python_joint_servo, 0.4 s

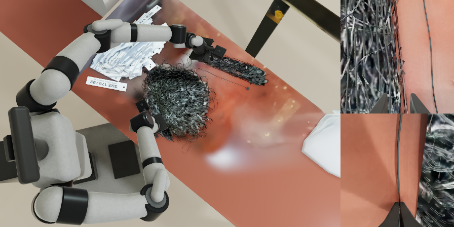R joints -64 10 -97 -100 32 64 -20, 294 45 12, 3 0 -100, 97 22 2, 0. L joints -38 39 -35 -68 23 31 -40, 583 266 38, 40 -39 -83, -67 -74 2, 17. Camera 312 -140 1368, 5 17 -98, 97 -23 0
right.servo_j([-1.114, 0.169, -1.692, -1.738, 0.554, 1.109, -0.354])
right.gripper.move(0.000)
left.servo_j([-0.662, 0.679, -0.618, -1.190, 0.403, 0.549, -0.702])
left.gripper.move(0.017)

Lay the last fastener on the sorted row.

right.servo_j([-1.192, 0.197, -1.677, -1.806, 0.584, 1.108, -0.407])
left.servo_j([-0.712, 0.957, -0.710, -1.563, 0.612, 0.636, -0.640])
left.gripper.move(0.029)
